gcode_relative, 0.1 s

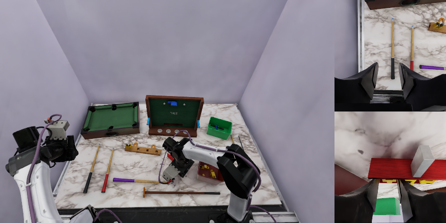R 273 -120 26, 8 -9 -99, 67 75 -1, 40. L 241 410 223, 70 2 -71, 3 -100 0, 41. Camera -96 -5 840, 68 -2 -73, -2 -100 1

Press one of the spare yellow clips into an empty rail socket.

T1 G91 G1 X0.8 Y1.0 Z2.7 A0.4 B-0.5 C0.0 S0.0
T2 G91 G1 X0.0 Y0.0 Z0.0 A0.0 B0.0 C0.0 S41.8
